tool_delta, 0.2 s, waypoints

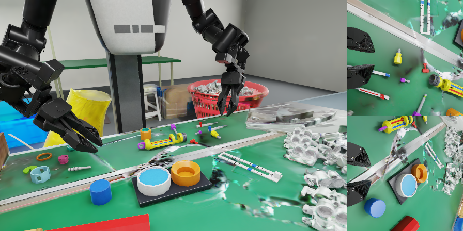R -217 275 515, 75 66 -7, -15 7 -99, 25. L 203 288 803, -26 90 -35, -72 7 69, 21. Camera 366, -1 34 94, 100 2 0

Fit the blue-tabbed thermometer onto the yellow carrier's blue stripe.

R497479513509503494499 L510517513492494510499
